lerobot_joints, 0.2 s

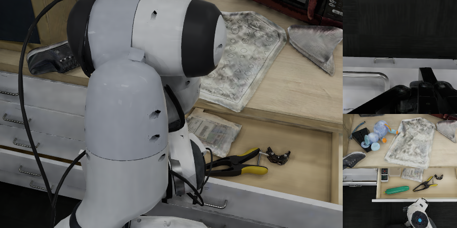R joints 10 22 -15 -163 -27 191 25, 355 9 -77, 10 -1 -100, 5 100 0, 1. Camera -282 -122 925, 68 14 -72, 20 -98 -1
{"j1.pos": 10.1, "j2.pos": 21.7, "j3.pos": -14.7, "j4.pos": -162.6, "j5.pos": -26.8, "j6.pos": 191.0, "j7.pos": 24.8, "grip.pos": 1}

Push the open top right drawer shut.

{"j1.pos": 12.1, "j2.pos": 24.8, "j3.pos": -15.7, "j4.pos": -160.9, "j5.pos": -25.2, "j6.pos": 193.4, "j7.pos": 25.5, "grip.pos": 0}
